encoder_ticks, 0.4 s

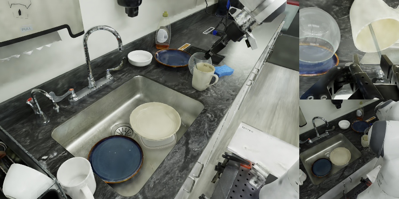R joints -18 8 -31 -124 49 125 -95, 458 -351 158, 49 29 -82, -28 94 17, 40. Camera 205 449 542, 44 -63 -64, -80 -60 5
1839,2134,1693,639,2607,3474,964,40

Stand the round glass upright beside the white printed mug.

1830,2315,1689,876,2518,3326,1282,41
